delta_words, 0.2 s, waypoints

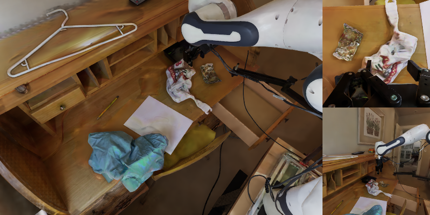R 158 654 645, 9 100 2, -77 8 -63, 67. Camera 1054, 0 86 52, 100 0 0

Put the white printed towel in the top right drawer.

R left 14 down 22 near 37 tipaway 2 tipright 1 close 1
